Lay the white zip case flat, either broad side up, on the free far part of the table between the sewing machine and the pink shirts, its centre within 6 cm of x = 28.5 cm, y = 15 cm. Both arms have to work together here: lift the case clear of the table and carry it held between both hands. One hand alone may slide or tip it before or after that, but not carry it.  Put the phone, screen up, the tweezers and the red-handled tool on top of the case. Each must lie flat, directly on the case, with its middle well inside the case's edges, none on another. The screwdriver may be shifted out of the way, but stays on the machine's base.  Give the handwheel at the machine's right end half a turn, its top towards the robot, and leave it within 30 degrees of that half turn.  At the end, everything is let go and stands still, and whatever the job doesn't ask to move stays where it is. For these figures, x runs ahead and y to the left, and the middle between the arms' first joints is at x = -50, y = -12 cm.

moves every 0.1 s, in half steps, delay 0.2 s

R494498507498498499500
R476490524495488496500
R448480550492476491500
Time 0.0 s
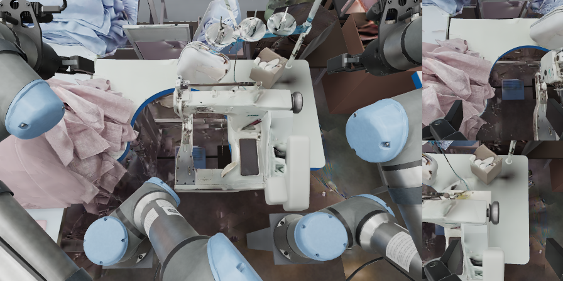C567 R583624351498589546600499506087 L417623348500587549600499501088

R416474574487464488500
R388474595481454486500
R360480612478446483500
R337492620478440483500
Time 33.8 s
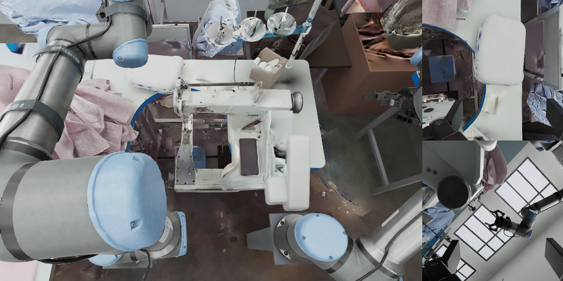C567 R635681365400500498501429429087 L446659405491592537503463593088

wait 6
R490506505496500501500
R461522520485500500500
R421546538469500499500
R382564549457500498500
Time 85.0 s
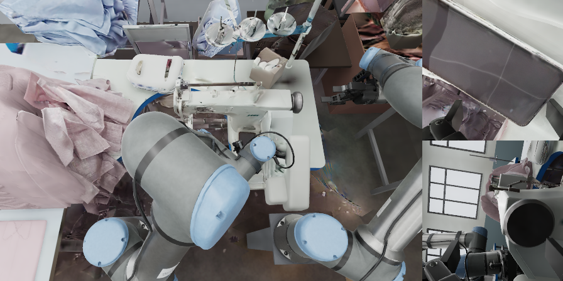C567 R604692377400500498500599517087 L531748331490598520542522412088

L497498503
L501498496
L501498490
L501486488
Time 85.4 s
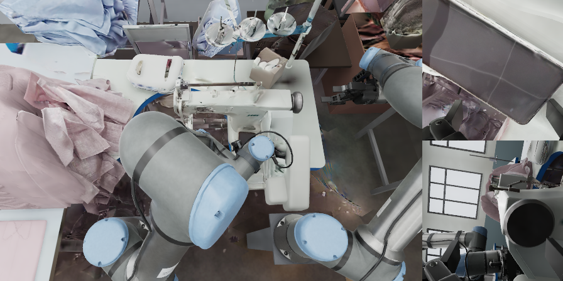C567 R604692377400500498500599517087 L530748331490598520542522412088

L501474490
L493432479
L485400466
L487420473
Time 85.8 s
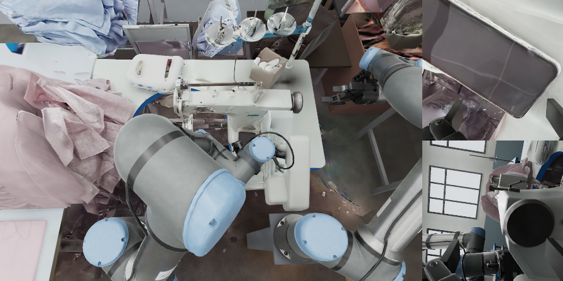C567 R604692377400500498500599517087 L530743329490598520542522412088

L495468488
hold
hold
hold
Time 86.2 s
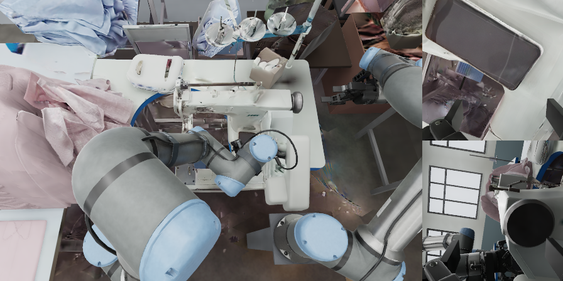C567 R604692377400500498500599517087 L528733326490597520543522412088

L501502498502498501500
L504506501506492500500
L510512503512484495500
L513518506517478492500
L517520505522472488500
L520522504527466485500
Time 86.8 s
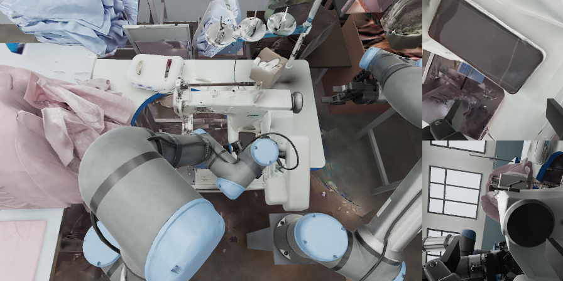C567 R604692377400500498500599517087 L530735327491596526550527418088

L520522502529462479500
L521520498530458475500
L520516495531458471500
L519512491532456468500
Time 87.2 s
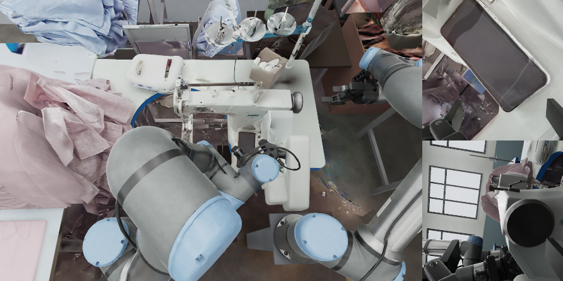C567 R604692377400500498500599517087 L534738327495591541571532437088

L513508489531458465500
L512504487527460462500
L507500483525462463500
L505496483521466462500
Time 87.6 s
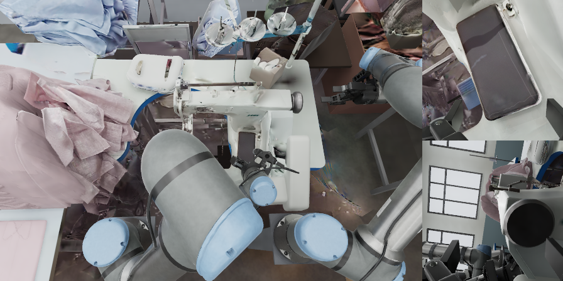C567 R604692377400500498500599517087 L537740325501581559592522469088

L501494482518470466500
L500496485515478471500
L499496487512482479500
L500498494508490486500
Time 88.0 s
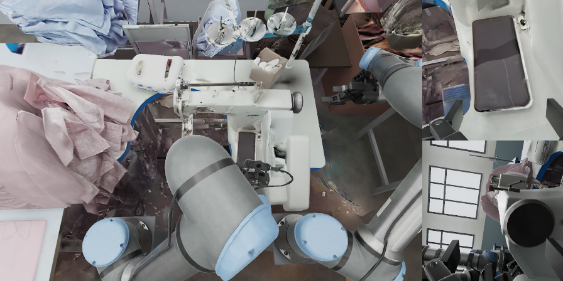C567 R604692377400500498500599517087 L537739322505573569599504488088

L499498496502496494500
hold
hold
hold
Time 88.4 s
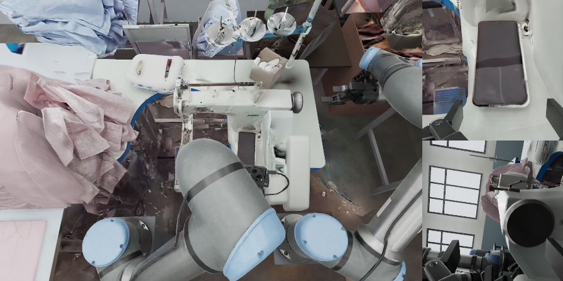C567 R604692377400500498500599517087 L537739321506571570600500491088

hold
L503516518
L504552545
L503568555
L501548534
